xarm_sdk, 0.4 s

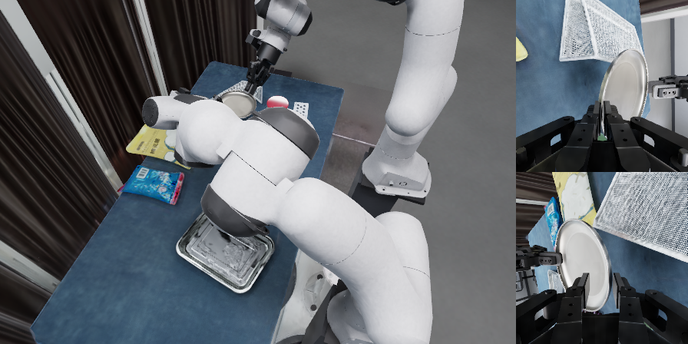R 511 -328 144, 23 73 -65, -19 -62 -76, 26. L 556 -188 139, -22 -73 -65, -23 -61 76, 4. Camera 170 524 965, 20 -53 -82, -94 -35 0
right.set_servo_cartesian([510.7, -327.6, 144.4, -130.3, -0.3, -17.5])
right.set_gripper_position(261)
left.set_servo_cartesian([556.2, -188.0, 138.6, 130.3, -2.0, -18.3])
left.set_gripper_position(36)

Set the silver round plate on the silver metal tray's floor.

right.set_servo_cartesian([508.2, -332.8, 150.0, -131.4, -1.3, -15.3])
right.set_gripper_position(264)
left.set_servo_cartesian([551.0, -170.1, 140.3, 131.0, -2.0, -19.8])
left.set_gripper_position(0)
